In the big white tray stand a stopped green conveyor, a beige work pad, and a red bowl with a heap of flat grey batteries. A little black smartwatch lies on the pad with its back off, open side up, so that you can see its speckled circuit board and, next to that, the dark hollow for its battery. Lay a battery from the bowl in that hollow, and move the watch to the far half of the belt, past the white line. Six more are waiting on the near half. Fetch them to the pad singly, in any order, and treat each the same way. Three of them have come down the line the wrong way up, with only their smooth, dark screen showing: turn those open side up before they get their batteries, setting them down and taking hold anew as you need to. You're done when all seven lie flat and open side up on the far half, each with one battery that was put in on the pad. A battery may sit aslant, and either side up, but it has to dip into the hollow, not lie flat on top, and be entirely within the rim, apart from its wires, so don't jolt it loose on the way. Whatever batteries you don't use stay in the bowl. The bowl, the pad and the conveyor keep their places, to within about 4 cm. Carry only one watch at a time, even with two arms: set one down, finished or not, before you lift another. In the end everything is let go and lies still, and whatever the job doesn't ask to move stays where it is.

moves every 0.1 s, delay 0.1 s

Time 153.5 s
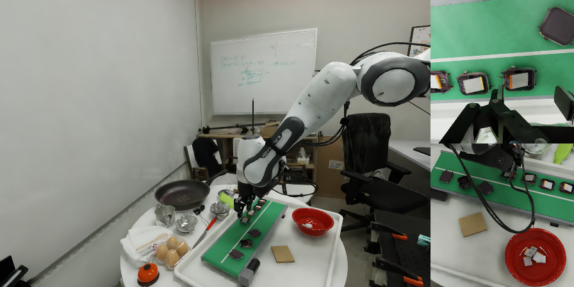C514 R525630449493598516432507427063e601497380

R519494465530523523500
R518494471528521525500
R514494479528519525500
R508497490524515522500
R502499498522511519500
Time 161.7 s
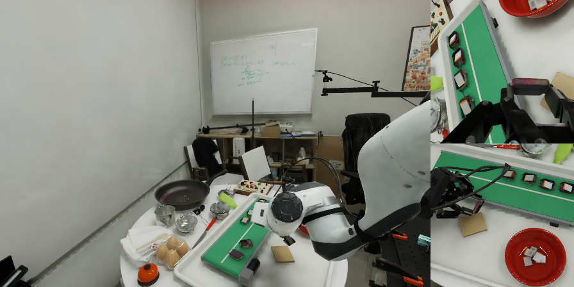C514 R553628421519568571551555434043e605507317

R504507488489470448490
R500518492490477460490
R497527497492483470490
R493532500495489482490
R491534503498493489490
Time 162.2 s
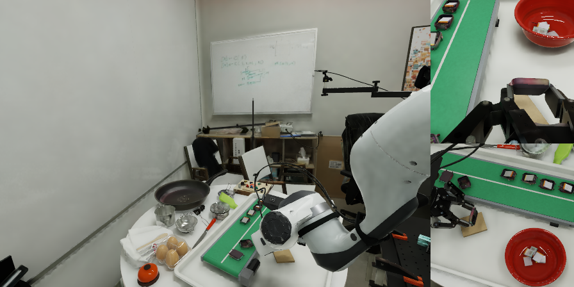C514 R559633415534562571588507452043e603505322

R489530506501495494490
R488526506502496496490
R488520506502497498490
R488516506502497499490
R488512506
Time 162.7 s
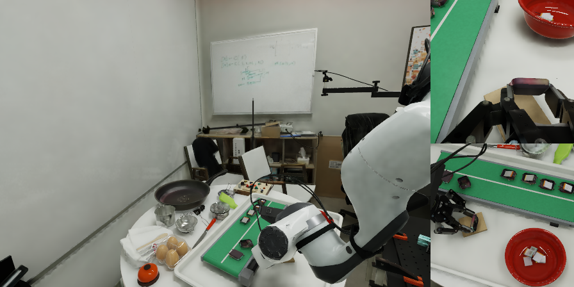C514 R559641415536561571589500455043e599510324

R489510505
R489509505
R489508505
R490508505
R490508505
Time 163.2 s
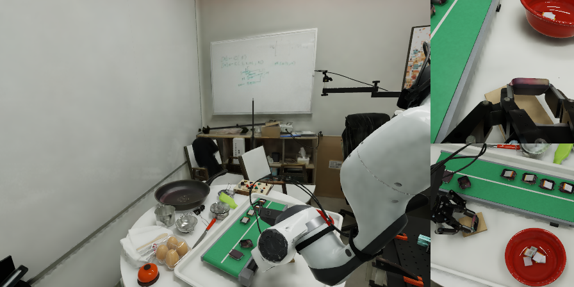C514 R559642415535561571590499456043e599512324

R491507504
R494506503
R496503502500500500520
R498501500500500500520
R500500499500500500520
